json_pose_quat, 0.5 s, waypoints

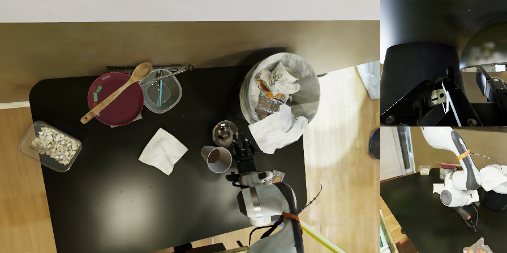R 652 -255 71, 88 0 -47, 2 100 3, 34. Camera 760 121 840, -6 -20 -98, -5 -98 21
{"arm": {"position": [0.652, -0.255, 0.071], "rotation": [0.513, 0.016, 0.858, 0.010], "gripper": 0.034}}

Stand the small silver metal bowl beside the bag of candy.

{"arm": {"position": [0.671, -0.257, 0.054], "rotation": [0.504, 0.019, 0.863, 0.012]}}
